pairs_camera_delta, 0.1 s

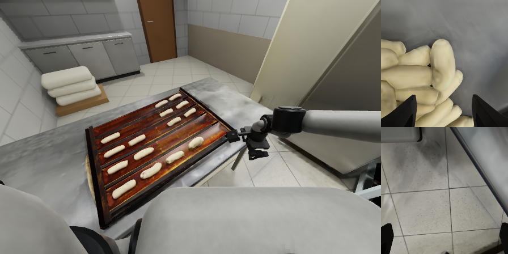R 250 95 527, 2 67 74, 1 -74 67, 89. L -546 290 330, 0 68 73, 100 0 -1, 46. Base. Camera 568, 0 -69 -72

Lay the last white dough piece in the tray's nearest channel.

R: rotation rx=+0.0 ry=-0.1 rz=+0.0 | L: position x=+0 y=+16 z=+16 rotation rx=+0.2 ry=-0.1 rz=-0.2 grip=-1 | base forward=+0 left=+0 turn_left=+0.0
